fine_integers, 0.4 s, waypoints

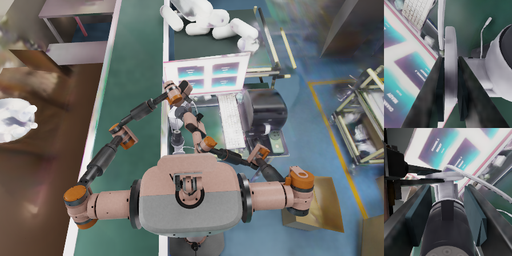R 525 -27 312, 97 8 -25, -16 -59 -79, 31. L 617 -4 306, 39 -27 -88, -60 65 -46, 8. Camera -160 -15 1309, 50 0 -87, -5 -100 -3
52457,-2741,31215,-18954,8920,-14104,3098,61691,-421,30605,-10558,26092,-5954,822

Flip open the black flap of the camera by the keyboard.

50244,-4176,34466,-19003,8913,-14101,3162,61691,-421,30605,-10558,26093,-5954,0
